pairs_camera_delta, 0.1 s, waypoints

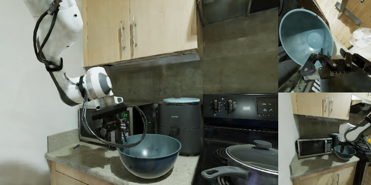R -98 230 627, 27 96 4, -94 27 -21, 74. Camera 366, -3 -100 0

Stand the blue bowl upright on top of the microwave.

position x=+5 y=+31 z=-2 rotation rx=+0.3 ry=+1.5 rz=+0.2 grip=-52
